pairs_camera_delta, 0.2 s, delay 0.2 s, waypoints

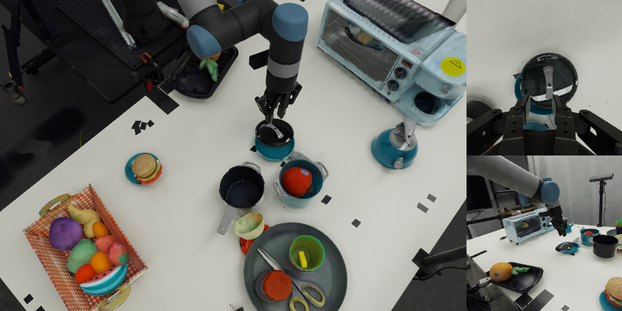R 114 -112 1015, -3 62 79, 86 -39 34, 30. Camera 971, 0 -46 -89

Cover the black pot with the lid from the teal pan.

position x=+10 y=-13 z=+9 rotation rx=-0.7 ry=-3.5 rz=-4.3
